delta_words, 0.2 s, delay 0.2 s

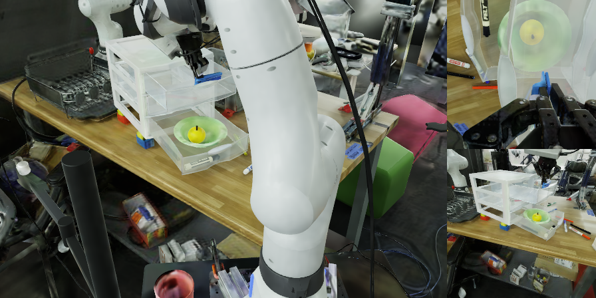R -76 496 1176, 14 96 24, -54 -13 83, 6. Camera 793, 0 54 84, 100 0 0

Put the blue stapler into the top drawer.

R left 9 down 20 away 22 tipright 1 close 6
